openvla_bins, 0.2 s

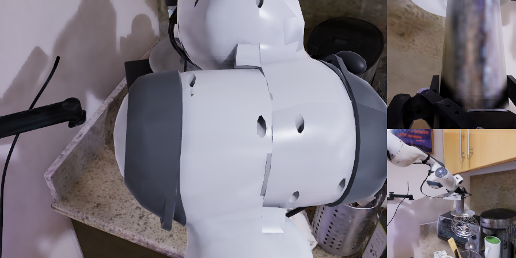R 13 -265 982, -30 -24 92, -94 26 -23, 78. Camera 915, -1 -70 -71

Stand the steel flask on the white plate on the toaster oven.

128 128 128 128 128 128 115
